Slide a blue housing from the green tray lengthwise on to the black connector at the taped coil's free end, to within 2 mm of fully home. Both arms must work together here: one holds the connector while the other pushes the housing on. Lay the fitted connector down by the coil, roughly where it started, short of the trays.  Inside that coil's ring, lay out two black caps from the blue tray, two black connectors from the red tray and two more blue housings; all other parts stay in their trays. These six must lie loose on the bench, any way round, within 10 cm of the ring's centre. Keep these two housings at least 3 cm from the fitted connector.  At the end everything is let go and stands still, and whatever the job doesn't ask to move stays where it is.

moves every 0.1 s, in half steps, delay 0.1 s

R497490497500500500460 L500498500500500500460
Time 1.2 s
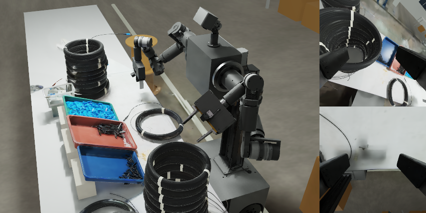C535 R465797740503600502469499595075e486768777 L531722521426563477441457568075e587729503

R495482492498500499460 L501496498500500500460
R495482490498500499460e480474514 L501496498500500500460
R497486490500500500469e480468525 L499496497502498501467e527488491
R496486494500500500487 L499496497503498499484e531486490
R496486492 L501494498501498498494
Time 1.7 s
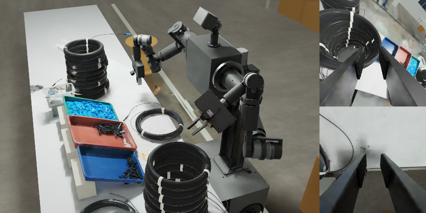C535 R464793739503600503469498595021e483763779 L531721521426563476441457568019e590728503

R496488494e487474519 L501496498
R496490492e485466529 L501496498e517496496
R498490495 Le521496495
R498490495 L501496498
R498494495
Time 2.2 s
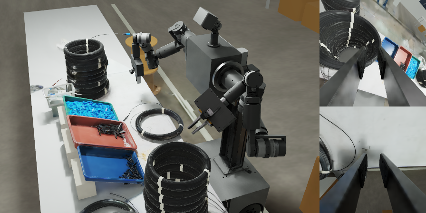C535 R463791738503600502470499595020e480758782 L531720521426563476441457568018e592726502

R500494496e493476519
R500492496e492472522 L499498497
R499492497 Le514498497
R500494496 Le518498496
R500496496
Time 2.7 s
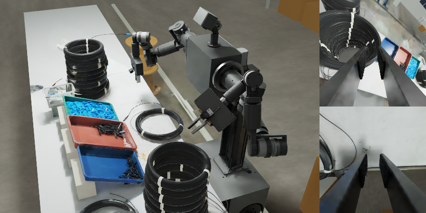C535 R463789737503600503470499595020e478755783 L531720521427564476441457568018e593725502

R498496495 L500498500
R500496496e497486509
R500496496e496484511
R500494496 L500498500
R500496496
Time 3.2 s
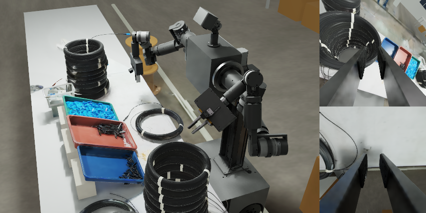C535 R463788736503600502469499595020e477753784 L531720521427563476441457568018e594725501

R500496496 Le511498498
R500496496 L500498500e511498498
R500496496
R500496496
R500496496
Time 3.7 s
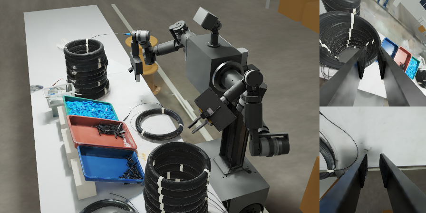C535 R462787736503600502470499595020e476752783 L531719521427564476441457568018e594724501

R501498498
hold
hold
hold
R496500488497502501500e500502496
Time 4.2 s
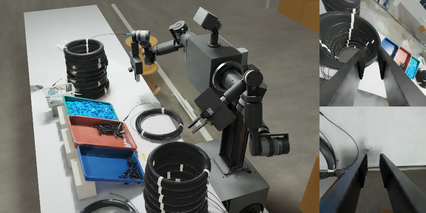C535 R462787736503600502469499595020e476752782 L531719521427564476441457568018e594724501

R484502462491512501500e496504483
R469504429483528500500e492506469
R455504398477540500500e487508455
R441502371471548498500e486510439
R429500352468556494500e487510427
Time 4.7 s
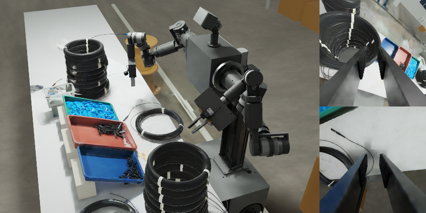C535 R451788711502598481504518598020e474754770 L531719521427564476441457568018e594724501

R423500341466562494500e488508417
R416498336466566494500e494508412
R415500338469566491500e497502405
R416502336469564491500e504498399
R422504343471562491500e509496401
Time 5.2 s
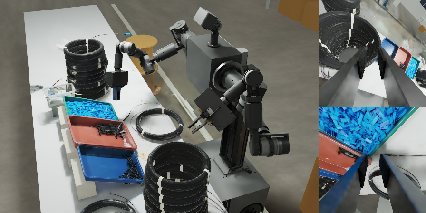C535 R427789667488589455562542566020e473754747 L531719521427564476441457568018e594724501

R433506353473558492500e515494403
R446508371477550493500e520492411
R459508380479544494500e523488415
R471508395482536496500e526488424
R482506410485528499500e526488437
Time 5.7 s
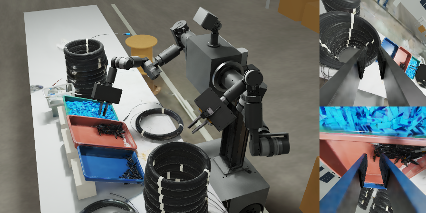C535 R415791635471580447585547525020e478752726 L531719521427564476441457568018e594724501

R491504428487522500500e523490451
R495502449491516501500e517492466
R500500472496508500500e510496480
R500500489e503498493
hold
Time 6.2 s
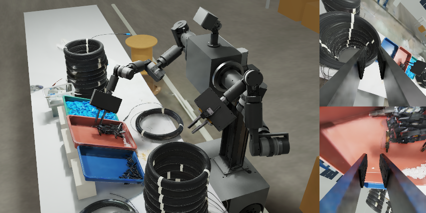C535 R415791625466577446587548514020e481750718 L531719521427564476441457568018e594724501

hold
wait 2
R505506493500496500500e499496497
R516524480504486500500e498486493
R521540474506480500500e497476486
R513544477506480502500e497474484
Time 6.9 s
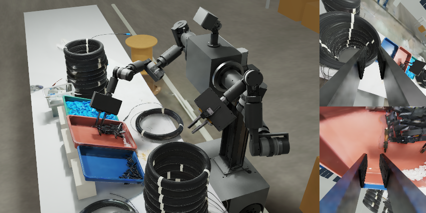C535 R417798622471579445584548524020e481748716 L531719521427564476441457568018e594724501

R504538482506484502500e500474483
R497522490503492503500e500480487
R499506497e501496498
hold
hold
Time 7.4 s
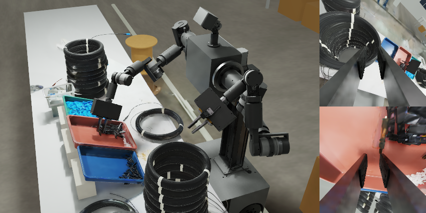C535 R417802619473579445582549530020e481744714 L531719521427564476441457568018e594724501

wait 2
R501500498
R501502498
R501504498501498498500
R501504498
R501504498
R501504498
R500504500
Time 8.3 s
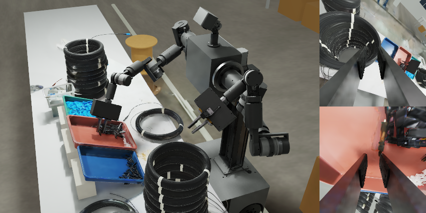C535 R417803620474580446582548531020e481744713 L531719521427564476441457568018e594724501

R500504500
R501504498
R501506498e493494506
R501506498e493494508
R502506501
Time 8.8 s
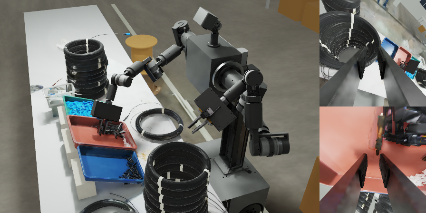C535 R418804619475580445582548531020e481743713 L531719521427564476441457568018e594724501

R500502500
R500504500
R500504500
R500504500
R500506500
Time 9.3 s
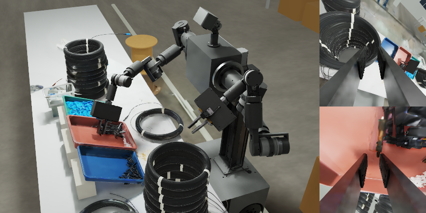C535 R417805619474580445582548531020e481743713 L531719521427564476441457568018e594724501

R501506498
R501504498
R498504499
R498504499
R500500500
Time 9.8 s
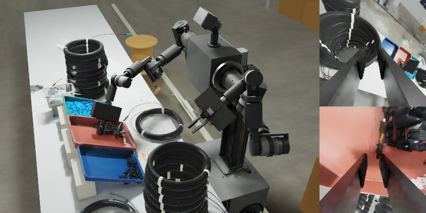C535 R417806619474580445582548531020e481743713 L531719521427564476441457568018e594724501

hold
hold
hold
R500500500500500500480
R500500500500500500480
hold
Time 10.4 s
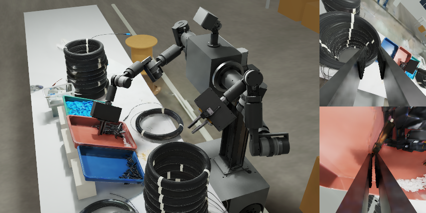C535 R417805619474579445582548531000e481743713 L531719521427564476441457568018e594724501

hold
hold
hold
R500488494
R500476489
R498478493
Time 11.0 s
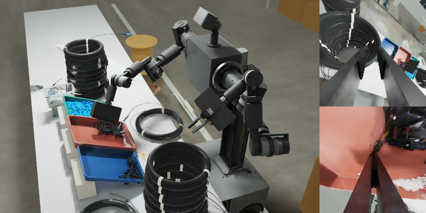C535 R417803618474580445582548531000e481742712 L531719521427564476441457568018e594724501

R501484498
R500492500
hold
hold
hold
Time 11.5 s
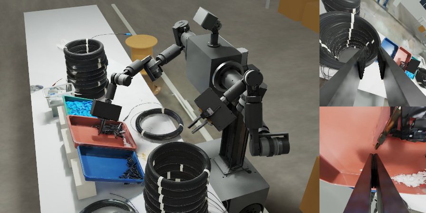C535 R417802618474580445583547529006e481741712 L531719521427564476441457568018e594724501

hold
R499500504500510496520
R497500507499518491520
R497502507501514492507
R498502506500514494500
R496500505498516493500
R496500505500512494500
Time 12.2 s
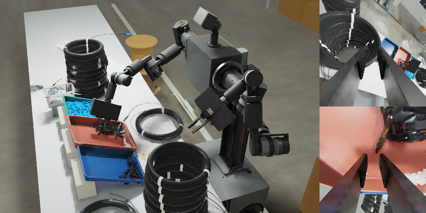C535 R416802620472581449590541516019e481740711 L531719521427564476441457568018e594724501

R498500506500510494500
R499500504500510496500
R499502504500510496500
R499502504500510494500
R499500504500510494500
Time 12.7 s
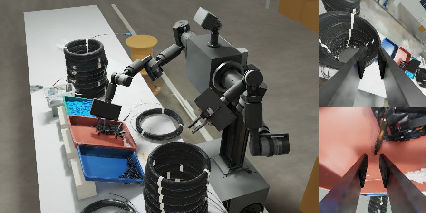C535 R416802621471583451593536507019e482740710 L531719521427564476441457568018e594724501

R499500504500510494500
R499500502501506496500
R497500503501506496500
R497500503500510496500
R499502504500510494500
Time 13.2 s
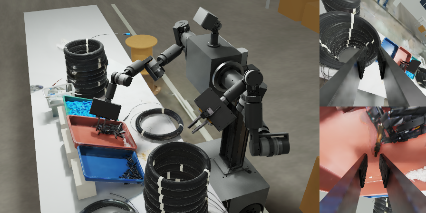C535 R415802622471583453594533499019e483740709 L531719521427564476441457568018e594724501

R499502504500510494500
R497500503502510494500
R497500501501504496500
hold
hold
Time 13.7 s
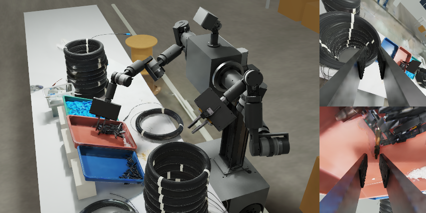C535 R415803623470584454595531494019e483740709 L531719521427564476441457568018e594724501

hold
hold
R501502498
R501504498
R501504496
R499502497
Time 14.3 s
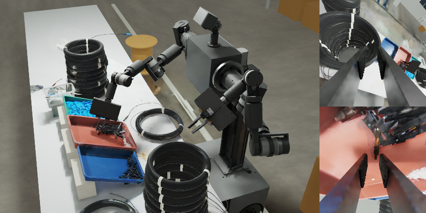C535 R415803623470584455595531494019e483740709 L531719521427564476441457568018e594724501

R499504497
R499504497
R498504499
R498506499
R498506499
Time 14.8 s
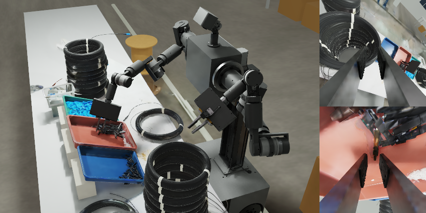C535 R415804623470584455595531494019e483740708 L531719521427564476441457568018e594724501

R498504499
R499504497
R499506497
R500506500
R500506500
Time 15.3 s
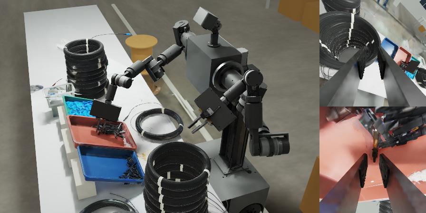C535 R415805623470584455595531494019e483739708 L531719521427564476441457568018e594724501

R498504499
R498504499
R498506499
R499504497
R499504497
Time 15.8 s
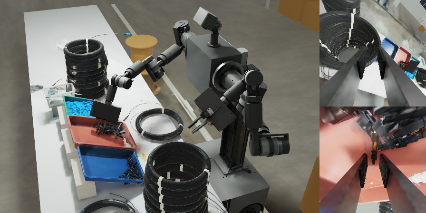C535 R415807623470584455595531494019e484739708 L531719521427564476441457568018e594724501

R500506500
R500506500
R498504499
R500500500
R500500500
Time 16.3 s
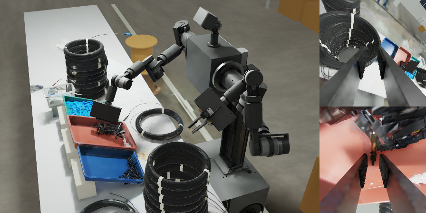C535 R415807623470584455595531494019e484739708 L531719521427564476441457568018e594724501

hold
hold
R500500500500500500486
R500500500500500500486
hold
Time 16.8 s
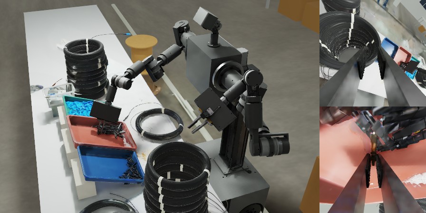C535 R415807623470584455595531494008e483739708 L531719521427564476441457568018e594724501

hold
hold
R500482500
R500464500
R497476501
R498494499
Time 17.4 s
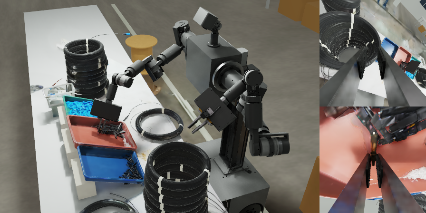C535 R416803623470584454595531494008e483739709 L531719521427564476441457568018e594724501

hold
hold
hold
hold
R506466502
R511430504
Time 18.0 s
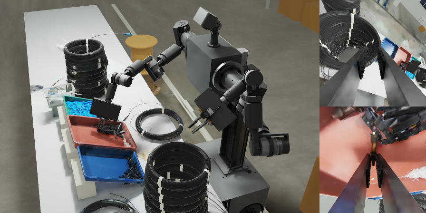C535 R417798623471584455595530495008e482740710 L531719521427564476441457568018e594724501

R510420508
R511420506
R503456503
R499488497
R497498497
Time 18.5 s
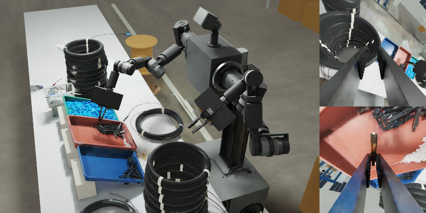C535 R419785624469583453595532494008e482743711 L531719521427564476441457568018e594724501

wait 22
R508504501501498498500e502504501
R528516504504492495500e505516504
R556532510507486492500e507530509
R583540518509480488500e513546516
R607548529509472486500e518558520
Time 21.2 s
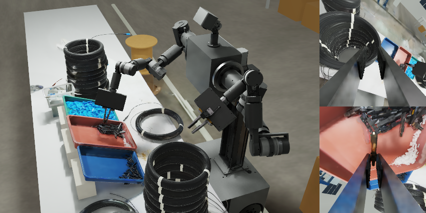C535 R433792626481587455596525508008e485750713 L531719521427564476441457568018e594724501

R622550539512466485500e525564524
R630550551513464483500e530564524
R634544563511462483500e536566528
R638538577510460485500e542568531
R631530585509460486500e546564532
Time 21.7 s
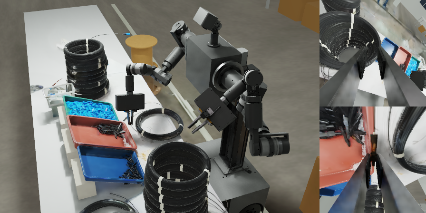C535 R469803643509592463589509544008e494766719 L531719521427564476441457568018e594724501

R619524587509462488500e546556532
R608518587505466491500e546550532
R593514582505470493500e545544529
R572510570505474493500e537530522
R553506554504480495500e528522517
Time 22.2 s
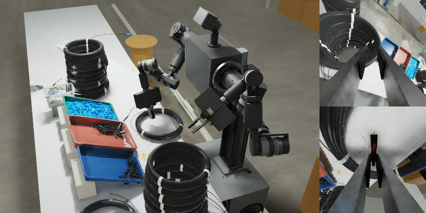C535 R492807663524593472574501567008e503777726 L531719521427564476441457568018e594724501

R527502529501490498500e515512510
R509502510e507506505
R503502503
hold
hold
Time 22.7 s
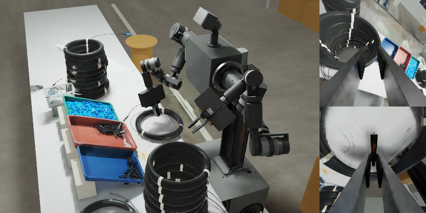C535 R496807666527593473571500570008e507780728 L531719521427564476441457568018e594724501

hold
R501520498e509506505
R501558498e526518516
R499566502e529520519
R499532502e514510509
R500506500
hold
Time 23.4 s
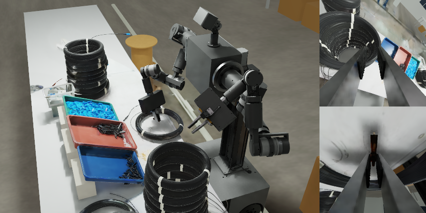C535 R496817667527593473571499570008e510782732 L531719521427564476441457568018e594724501

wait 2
R500502500
R500504500
R500506500e477498521
R500506500e471496527
R499504504
R500504500
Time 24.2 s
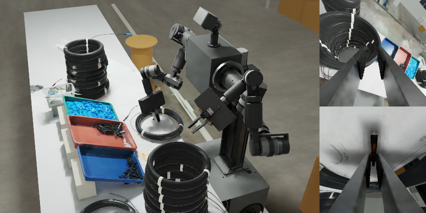C535 R496819667527593474571499570008e507782735 L531719521427564476441457568018e594724501

R500504500
R500504500e477494521
R500506500e471494526
R497506501
R499504502
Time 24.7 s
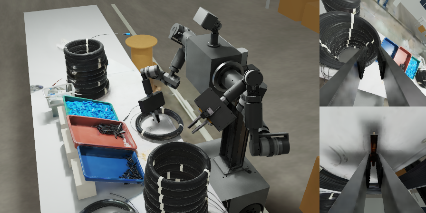C535 R495820667526593474571499570008e504781738 L531719521427564476441457568018e594724501

R500504500
R500506500e484496513
R500504500e481494516
R499504502
R500504500
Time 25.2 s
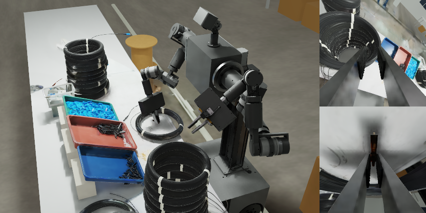C535 R496821667527593474571499570008e502781740 L531719521427564476441457568018e594724501

R500506500
R500506500
R500504500e488496510
R500504500e485494511
R500500500
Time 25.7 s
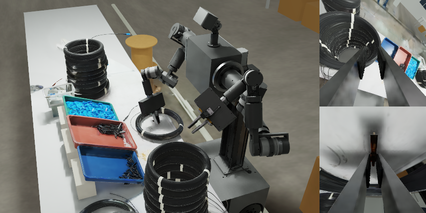C535 R496821667526593473571500570008e501780741 L531719521427564476441457568018e594724501

R500500500
hold
hold
R500500500500500500509
R500500500500500500509
hold
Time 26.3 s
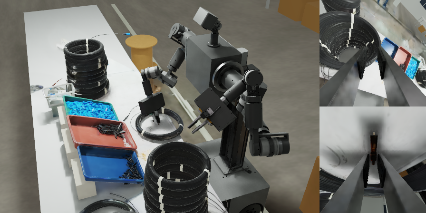C535 R496821667526593473571500570016e499780741 L531719521427564476441457568018e594724501

hold
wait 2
R500460500
R500420500
R499406497
R501406498
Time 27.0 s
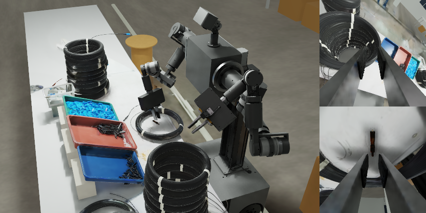C535 R495806667527593474572499570016e496777738 L531719521427564476441457568018e594724501

R501446498
R498486499e484490503
Re488494508
hold
hold
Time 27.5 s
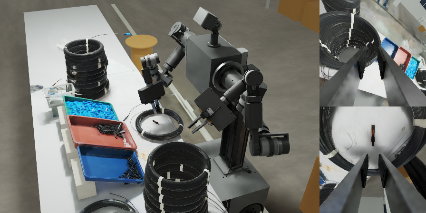C535 R496802667527593473571500570016e492773735 L531719521427564476441457568018e594724501

hold
R498500495e498498499
R487504484498496506500e496494494
R473508469495490513500e492490488
R459510455493486519500e487482482
R444510445493482525500e484476479
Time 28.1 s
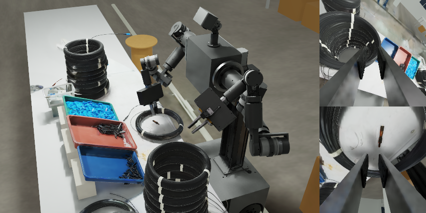C535 R490803661521594472566508575016e491771733 L531719521427564476441457568018e594724501

R431512440493478530500e482472474
R415512436495474537500e481468471
R402508436495472543500e481466470
R392502436497470548500e484464468
R380496438502466552500e483458466
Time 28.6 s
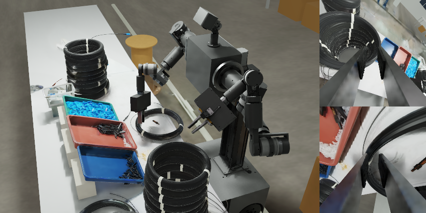C535 R463806643490595470532532589016e486762725 L531719521427564476441457568018e594724501

R375486445506464553500e485456467
R373474452509464557500e488458470
R377464458513466556500e490460471
R383456465516468555500e491460473
R395450472515470551500e493466478
